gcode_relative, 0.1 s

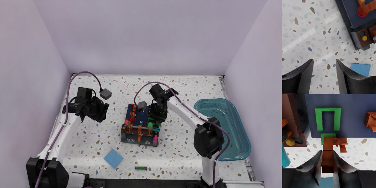R 342 -79 105, 3 24 -97, 99 -13 0, 18. L 330 236 178, 48 -31 -82, -54 -84 0, 44. Camera -94 14 996, 56 1 -83, 1 -100 -1

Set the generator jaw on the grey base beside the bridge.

T1 G91 G1 X0.0 Y0.0 Z0.0 A0.0 B0.0 C0.0 S0.0
T2 G91 G1 X0.0 Y0.0 Z0.0 A0.0 B0.0 C0.0 S44.9
